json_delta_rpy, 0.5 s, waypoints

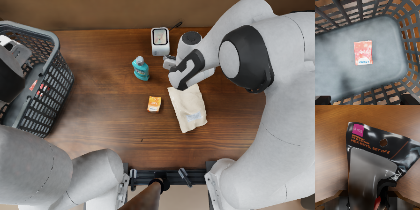R 476 -92 17, 0 0 -100, -32 -95 0, 41. L 387 567 204, -6 -19 -98, 83 -55 6, 77. Camera 23 29 896, 32 1 -95, -2 -100 -1

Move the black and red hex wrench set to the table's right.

{"right": {"position": {"x": -0.4, "y": -0.8, "z": 18.4}, "grip": 0.44}, "left": {"position": {"x": -10.5, "y": -17.6, "z": 82.6}, "rotation": {"roll": -1.3, "pitch": -0.8, "yaw": -2.0}, "grip": 1.00}}
